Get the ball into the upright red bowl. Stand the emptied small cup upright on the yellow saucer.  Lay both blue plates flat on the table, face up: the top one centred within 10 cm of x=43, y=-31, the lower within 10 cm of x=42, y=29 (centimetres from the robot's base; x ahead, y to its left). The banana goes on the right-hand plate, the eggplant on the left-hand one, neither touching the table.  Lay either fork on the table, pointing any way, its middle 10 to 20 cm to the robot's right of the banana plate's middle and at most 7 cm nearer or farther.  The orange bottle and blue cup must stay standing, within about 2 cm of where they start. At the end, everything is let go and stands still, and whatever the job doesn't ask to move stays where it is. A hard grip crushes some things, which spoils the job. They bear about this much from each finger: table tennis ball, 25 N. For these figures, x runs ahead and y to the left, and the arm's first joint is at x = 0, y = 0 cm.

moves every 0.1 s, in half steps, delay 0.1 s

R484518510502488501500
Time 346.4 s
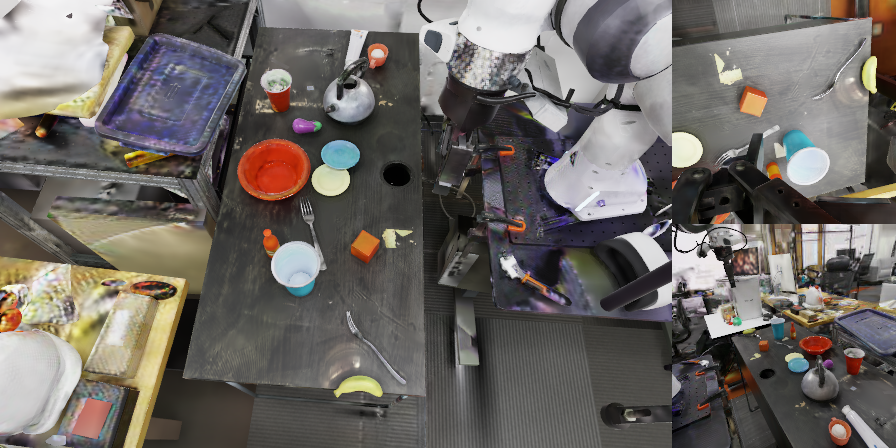C563 R536646341489597478479476405088e657563385

R467538517504476500500
R453572543507454499500
R440598568509436500500
R433618587511422501500
R428630596512414502500
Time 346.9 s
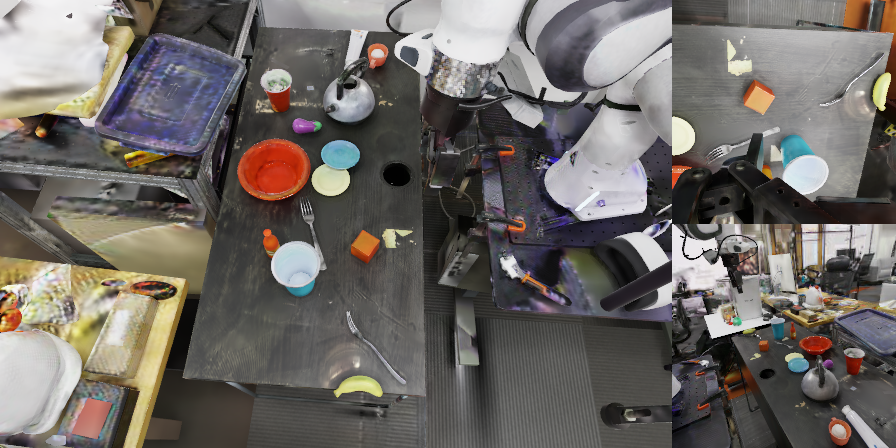C563 R532656348494598480500480402088e649561385

R428634596513408505500
R426634595514404507500
R425632594513404509500
R424632596511404510500
R423634597510404512500
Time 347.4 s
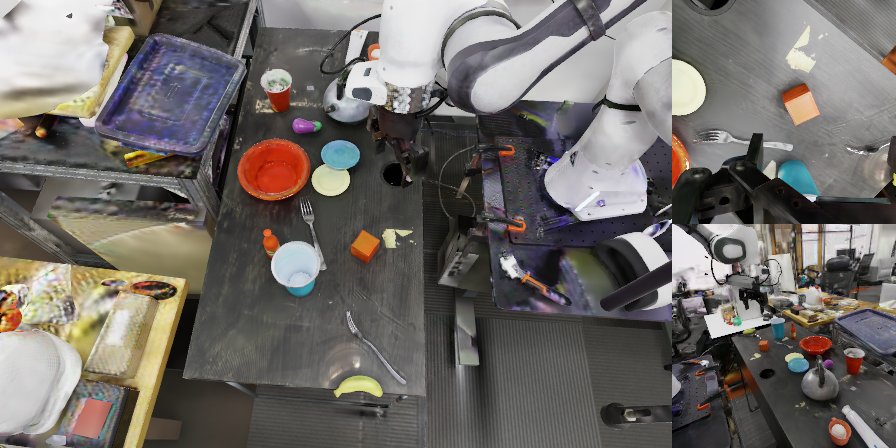C563 R522681366500599486554488416088e626561386

R421636601510404512500
R419640605509404514500
R419642605507404513500
R421644605506406514500
R420646603503408515500
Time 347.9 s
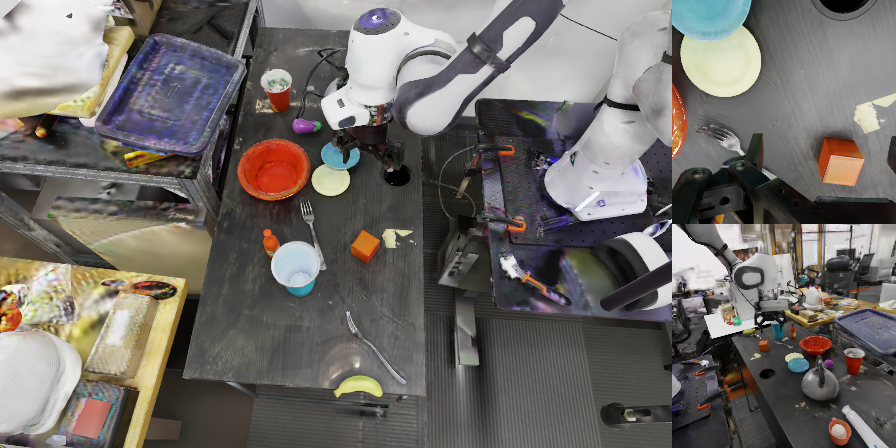C563 R511706384500600491592497461088e603567387

R427636589500418513500
R434624572498428512500
R443600549495446509500
R449580532495462509500
R460556516496476507500
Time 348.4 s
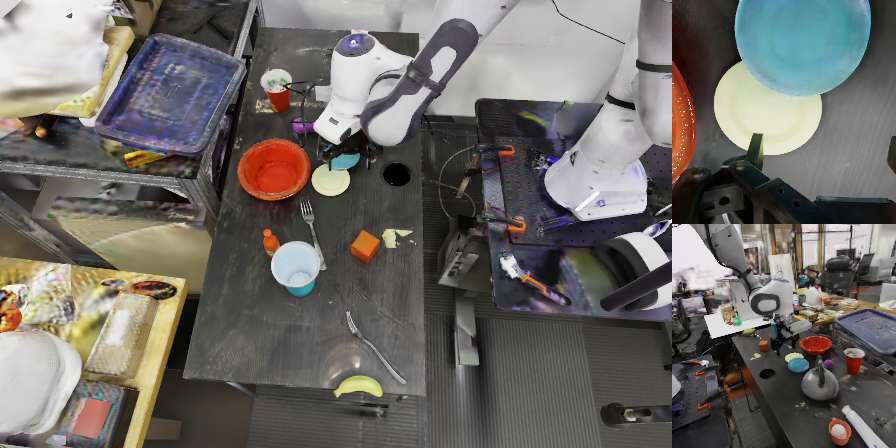C563 R503730399498600492600503506088e583579394

R468540506497486505500
R485524499497492505500
R499514497497496505500
R500506500
hold
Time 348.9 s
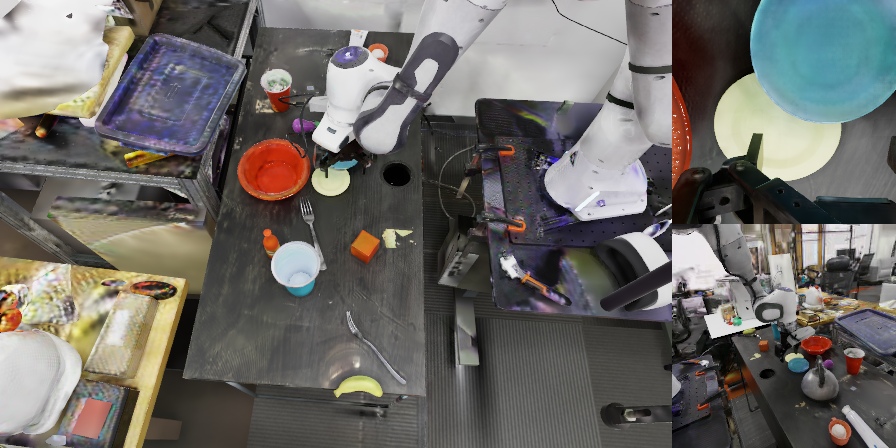C563 R501737400497600491599504513088e578585396

R498498504
R498496504
R497496501
hold
hold
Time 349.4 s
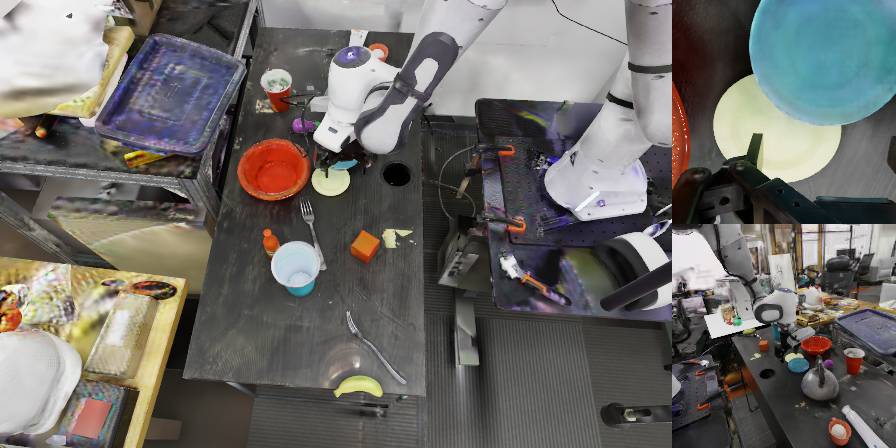C563 R501737400496599490599505514088e578585397

hold
hold
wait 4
R511472501501502498500
R520448501501506498500
R511434506500524496500
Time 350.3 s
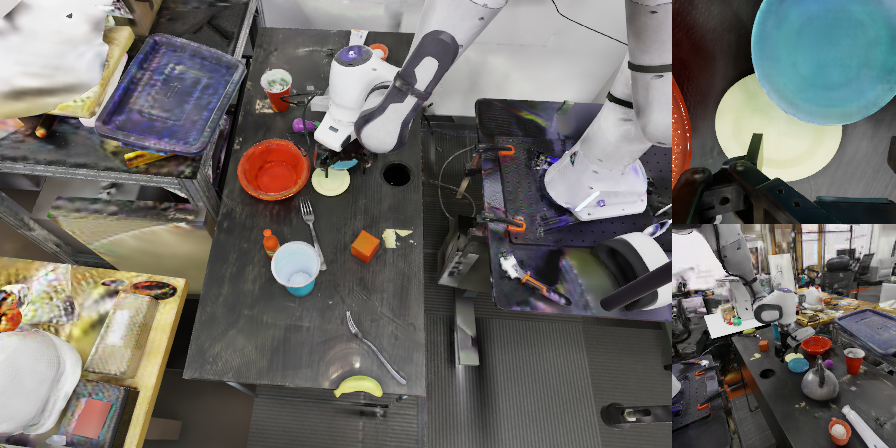C563 R501737400495599490599506514088e578584397

R503430508499542493500
R490438515499566488500
R479448519498582486500
R468464517499592484500
R460474517498596483500
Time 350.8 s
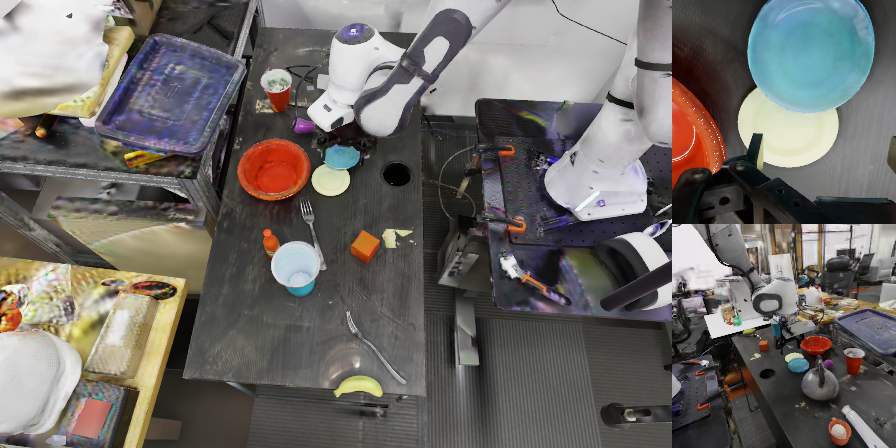C563 R499726403494599491598504482088e584579395

R448490518495600484500
R439502522494600486500
R426532525494592486500
R417558525494582486500
R432578519497560487500
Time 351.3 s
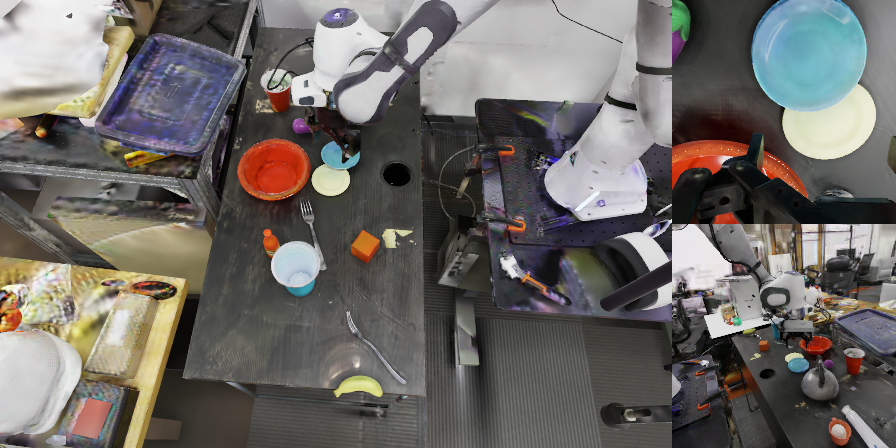C563 R491723407494599490572497430088e581581393

R449590512499542488500
R468582506500524491500
R476568503501514494500
R486546502502508496500
R497532501504506497500
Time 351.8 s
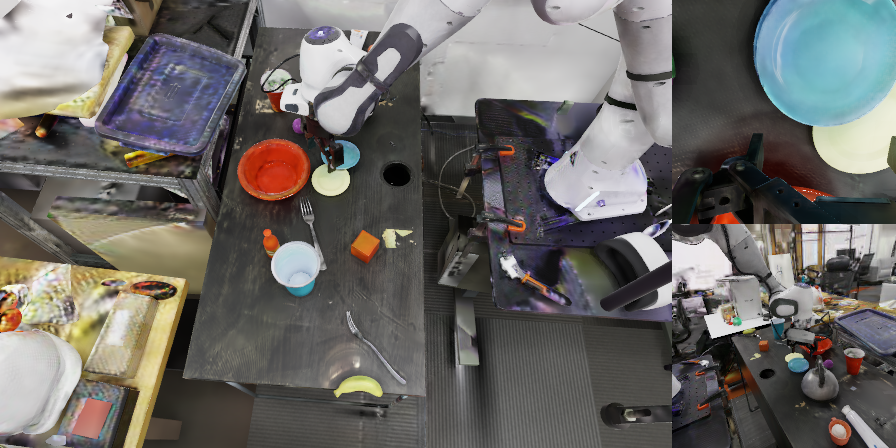C563 R487735409496599488556492417088e572590393

R497520501503506499500
R496514500503506499500
R494512499
R496510498
R496510498
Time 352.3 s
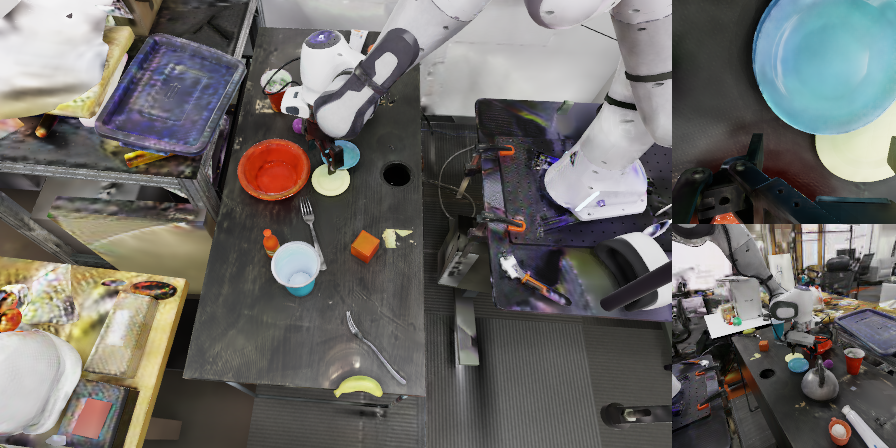C563 R487736409496599488555492417088e571592393

R496510498
R496510498
R496510500
R496506503
R495502504
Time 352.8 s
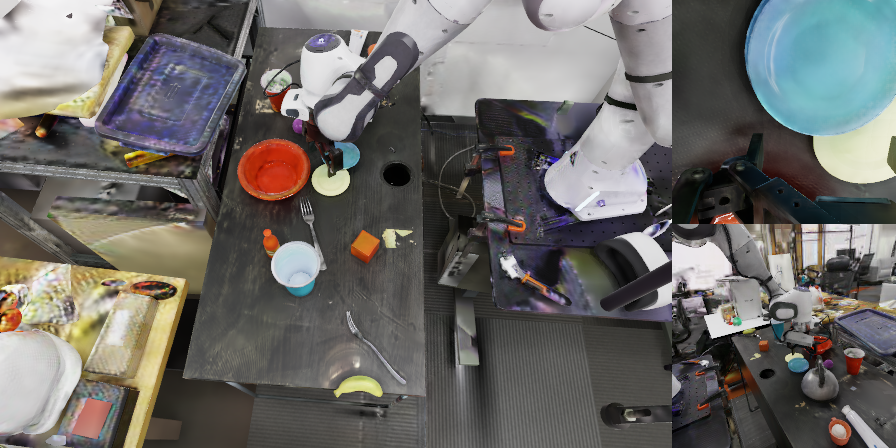C563 R487738408496599489553492416088e571592393

R495500506
R495498506
R495500504
R499500502
hold
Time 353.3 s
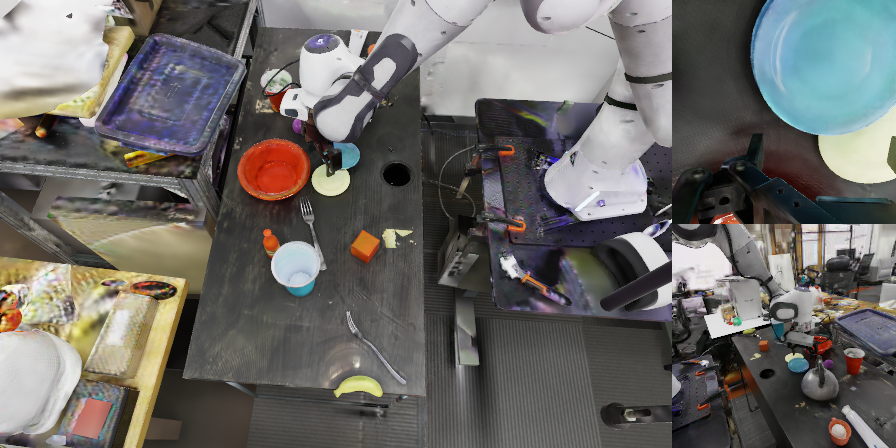C563 R486738409496599490553493415088e570593393

hold
hold
hold
R513476497501498498500
R523454494500496500500
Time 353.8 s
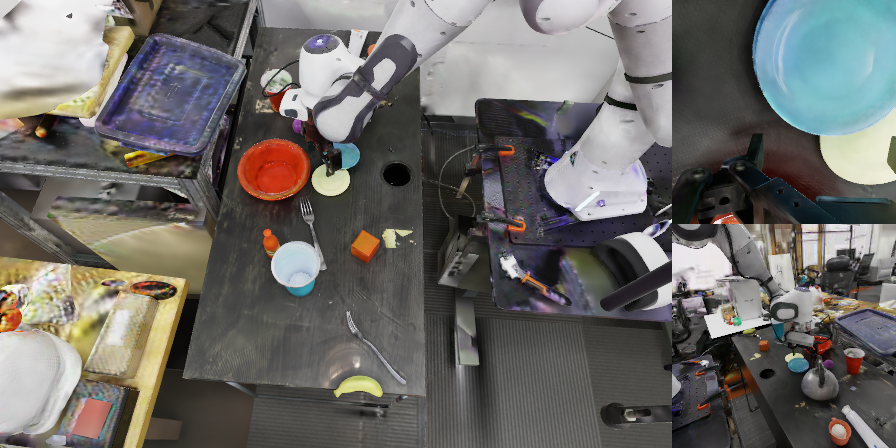C563 R486738409496599490553494416088e571593392

R530438491500482500500
R539428486500468500500
R551430484502444501500
R559436481503428504500
R564448477502416505500
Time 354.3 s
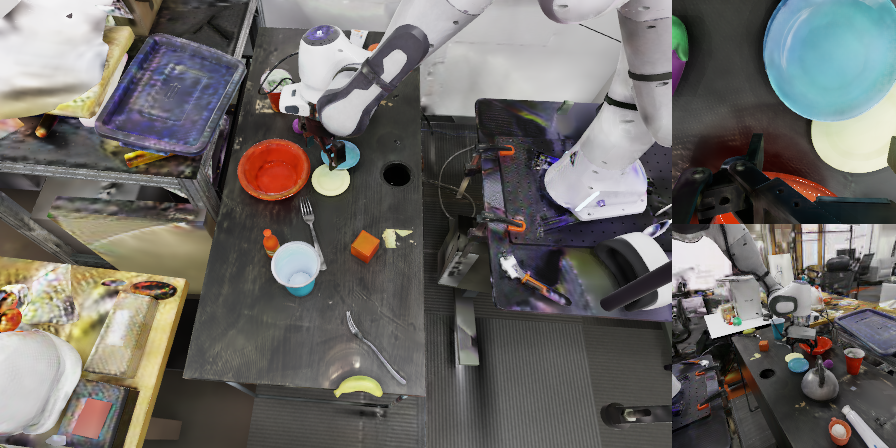C563 R488730408497600493570497428088e575587392

R567456474499410506500
R566464476499408506500
R562470480498406508500
R552482482497408510500
R540494483498408512500
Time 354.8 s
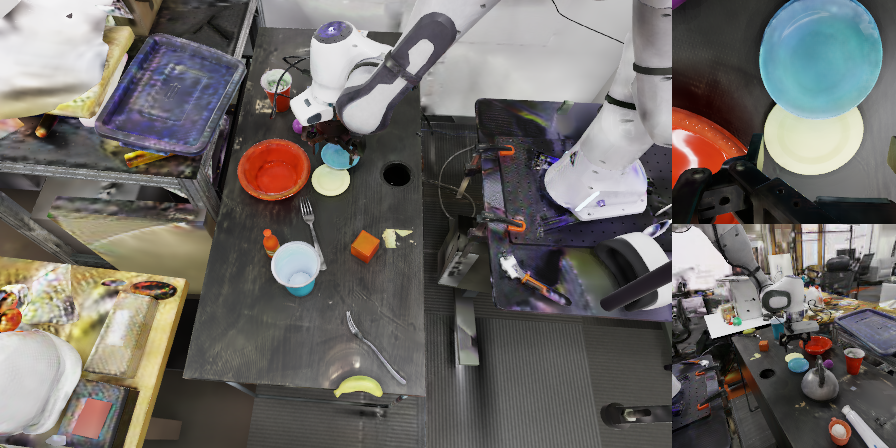C563 R495726405499600492596499470088e580582394

R524518488498420512500
R512538490496432512500
R506548492497452510500
R503556495496468507500
R502550496497480505500
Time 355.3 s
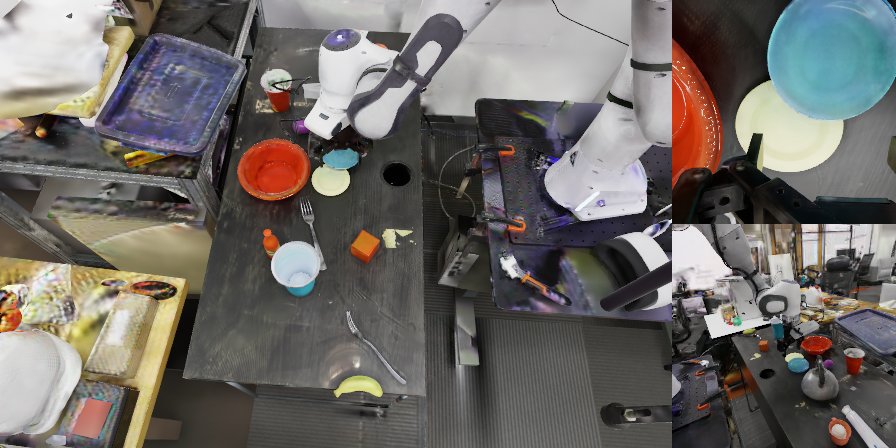C563 R499731403499600491599502512088e580583397

R499542497497488505500
R504526497497492505500
R511514497497494505500
R508504497497494505500
R508500497497494505500
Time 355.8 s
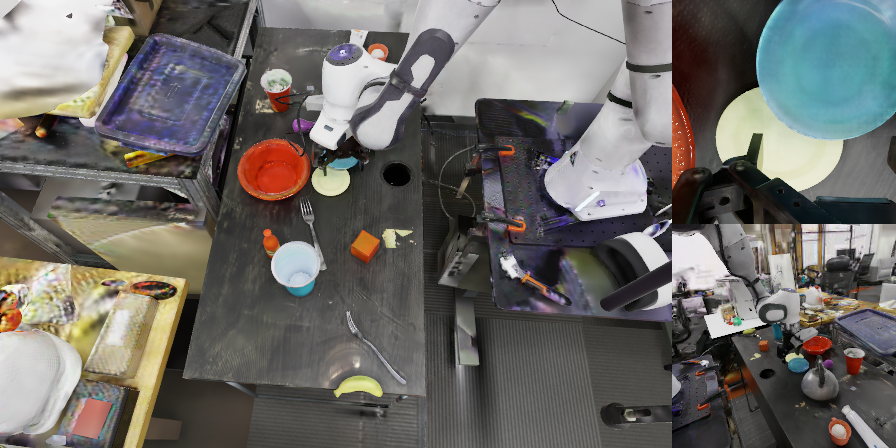C563 R500738403499600491599502516088e577586399

R506496497497494505500
R506496497497494505500
R505496498499494506500
R505496498499496506500
R507496499497496505500
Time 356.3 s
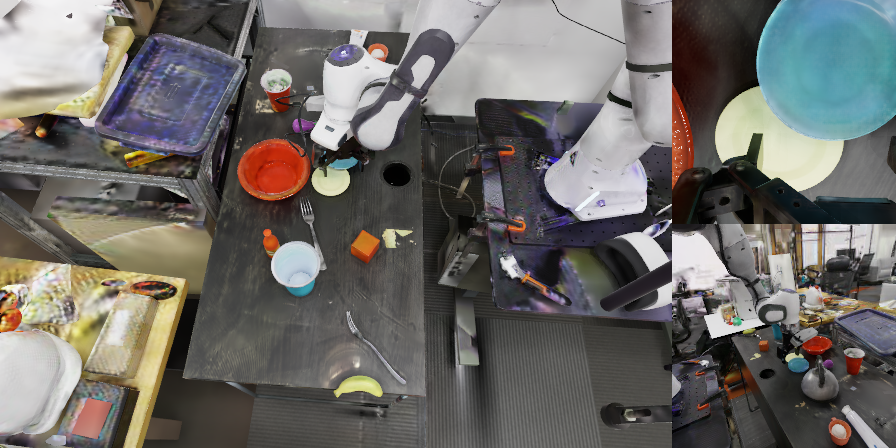C563 R500738402498600490598503517088e577586399

R507494499
R504492500
R503492499
R502492496
R500494496
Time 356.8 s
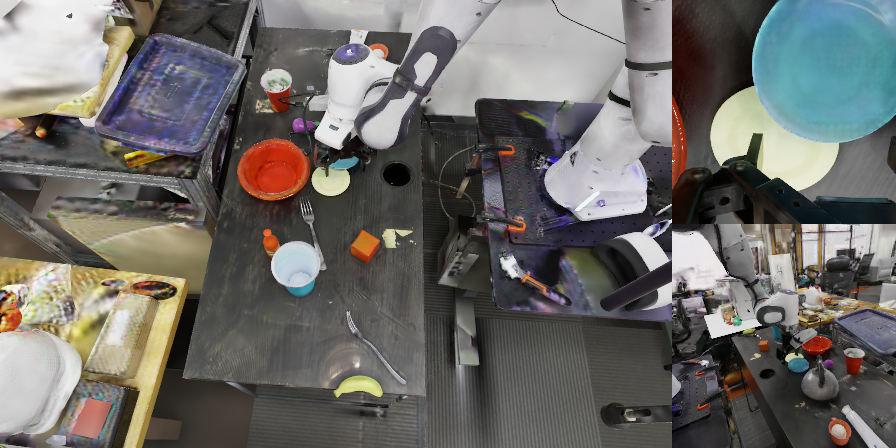C563 R501739403496599489598506519088e577586401

R499496497
hold
hold
hold
hold
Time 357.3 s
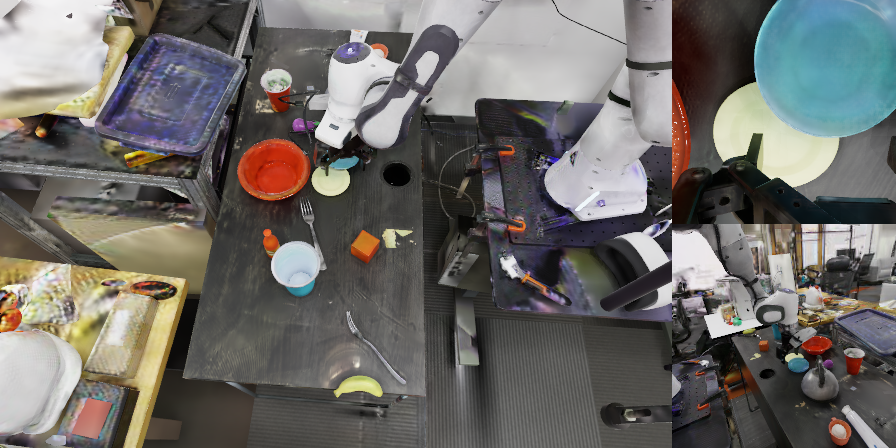C563 R501738402496599489598506519088e578585401

R510476498501502498500
R520450497
R511436497500518496500
R503430495499532493500
R484452496498550490500
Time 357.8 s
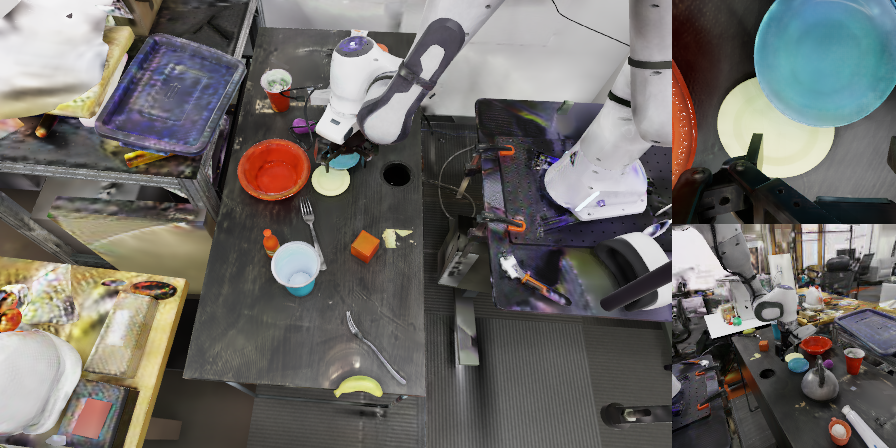C563 R501733402495599489599506515088e580583400

R470480498498562490500
R456522502498556490500
R446552504500546491500
R453566505500528491500
R463570506499518493500
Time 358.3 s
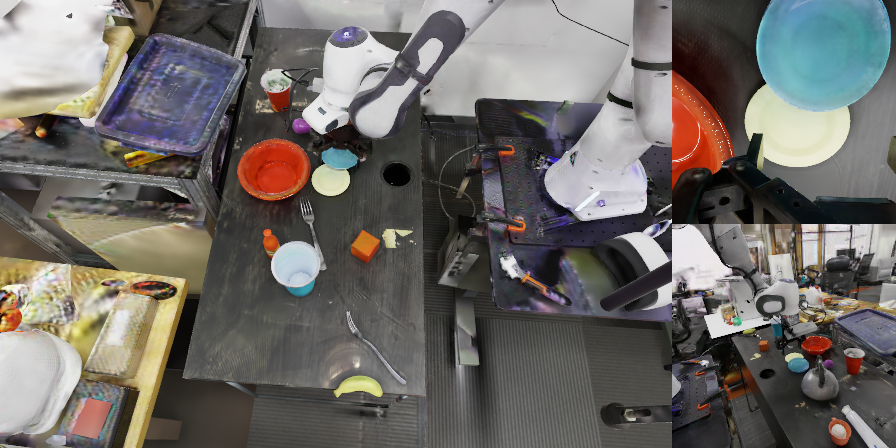C563 R497729402495599489599504486088e581582397

R484556505500510496500
R498542504502508496500
R498526504503506499500
R494516503
R491512504
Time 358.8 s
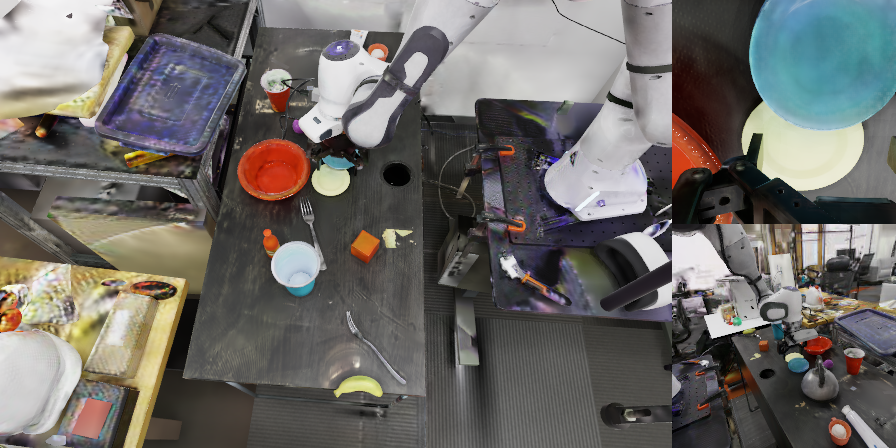C563 R496736402497599489598501482088e576587398

R494512503
R494512503
R494512503
R495510502
R495508502
